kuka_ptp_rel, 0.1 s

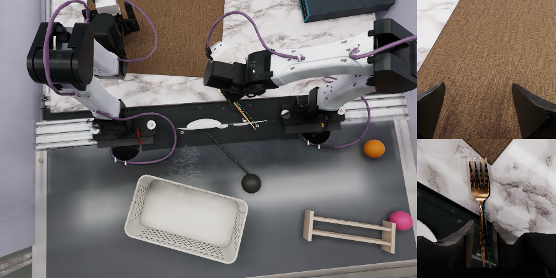R joints 80 83 50 -39 19 43, 78 -42 52, 36 22 -91, 55 -84 1, 24. L joints -6 96 14 68 -14 -2, 366 307 51, 96 13 -23, 13 -99 -3, 90. Camera -176 42 849, 14 -1 -99, -8 -100 0

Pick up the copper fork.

R: PTP_REL {A1 -0.11, A2 -0.02, A3 -0.04, A4 0.02, A5 -0.03, A6 -0.09}
